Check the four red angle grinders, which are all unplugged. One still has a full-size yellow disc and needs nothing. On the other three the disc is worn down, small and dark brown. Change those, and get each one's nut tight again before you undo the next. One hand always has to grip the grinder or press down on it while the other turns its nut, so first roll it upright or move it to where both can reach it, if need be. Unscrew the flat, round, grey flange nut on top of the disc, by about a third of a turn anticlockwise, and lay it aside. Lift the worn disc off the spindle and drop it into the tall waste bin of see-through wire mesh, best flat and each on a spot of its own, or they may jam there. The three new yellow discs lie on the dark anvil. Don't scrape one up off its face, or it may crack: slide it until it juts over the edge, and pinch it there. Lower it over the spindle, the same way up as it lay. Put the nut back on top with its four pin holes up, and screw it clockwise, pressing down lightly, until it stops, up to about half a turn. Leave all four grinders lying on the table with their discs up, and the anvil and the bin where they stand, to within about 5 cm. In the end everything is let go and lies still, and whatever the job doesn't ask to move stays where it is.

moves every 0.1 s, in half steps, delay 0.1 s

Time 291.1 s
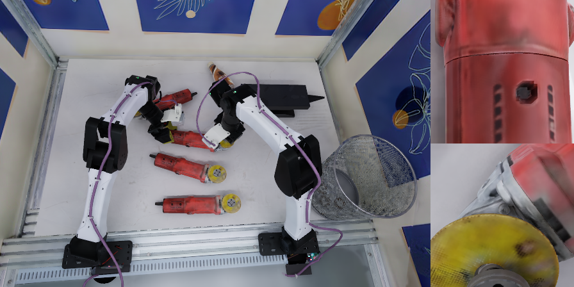C566 R531713346500600499430501571026 L484727352556576469485472405050

R503504499
R503504499
R503504499
R503504499
R503504499
R503504499
R503504499
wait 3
R504502499
R506500500
R506504502
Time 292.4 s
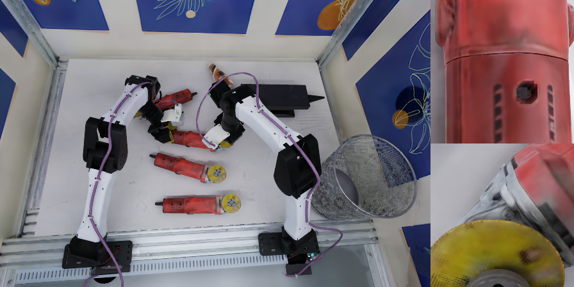C566 R532714346501600499430502571026 L484727352556576469485472405050

R504506501
R504508501502510501490
R502508501502522501490
R502508501502554501490
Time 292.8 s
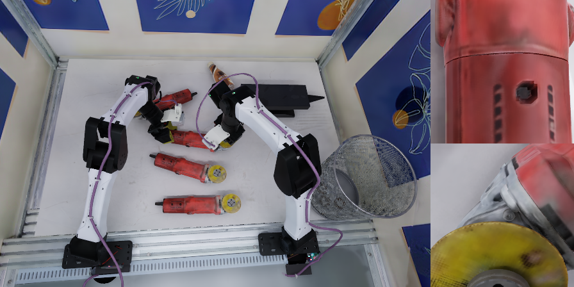C566 R532715346501600499432502573026 L484727352556576469485472405050

R502508501502582501490
R502510501500614500490
R502510501500636500490
R502510501500608500490
